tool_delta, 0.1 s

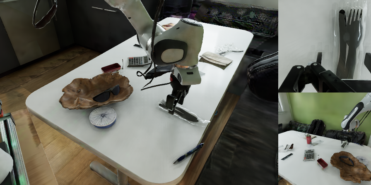R 149 531 589, -3 100 0, 61 1 79, 73. Camera 563, 0 61 79, 100 0 0

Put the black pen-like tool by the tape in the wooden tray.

R494508521498498500500
